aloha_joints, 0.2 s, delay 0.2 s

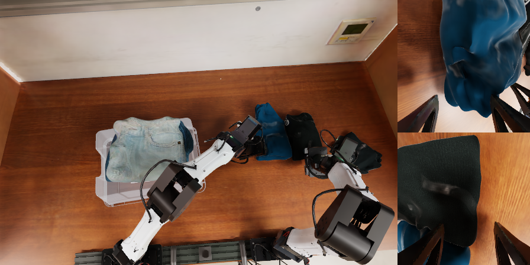R joints -36 95 46 -19 -16 57, 301 -405 47, 45 2 -89, -89 -2 -45, 55. L joints -49 136 106 -26 21 -54, 338 -223 57, 5 -61 -79, -4 -79 61, 60. Camera 59 13 955, 38 -1 -92, -6 -100 -1
[-0.863, 2.377, 1.843, -0.459, 0.371, -0.935, 0.62, -0.620, 1.651, 0.798, -0.338, -0.272, 0.987, 0.57]

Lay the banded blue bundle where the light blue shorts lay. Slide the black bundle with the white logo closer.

[-0.870, 2.419, 1.861, -0.434, 0.353, -0.968, 0.62, -0.592, 1.705, 0.773, -0.270, -0.260, 1.009, 0.57]
